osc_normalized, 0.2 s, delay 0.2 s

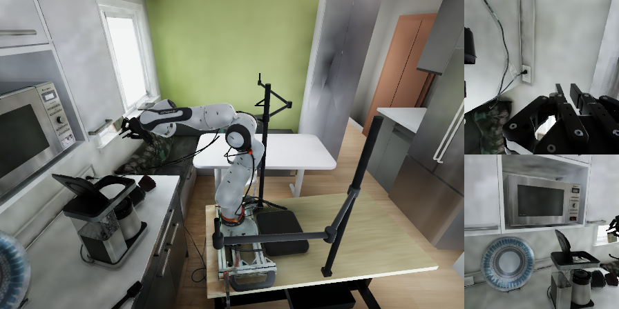R 559 -241 472, 85 -14 -50, 51 -2 86, 19. Camera 79 891 976, -8 -86 -50, -100 9 0

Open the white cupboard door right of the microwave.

[0.092, 0.059, 0.187, -0.008, 0.012, -0.015, 0.13]
